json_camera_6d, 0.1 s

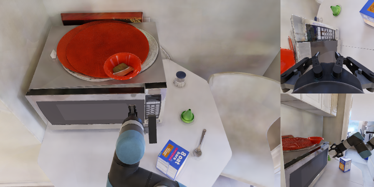R -26 96 800, 0 -15 99, 4 99 15, 56. Camera 912, -1 -62 -78
{"arm": {"position": [-0.026, 0.096, 0.800], "rotation": [0.999, -0.045, -0.003, 0.045, 0.987, 0.154], "gripper": 0.056}}

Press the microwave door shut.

{"arm": {"position": [-0.030, 0.085, 0.788], "rotation": [0.998, -0.048, 0.034, 0.040, 0.979, 0.202], "gripper": 0.056}}
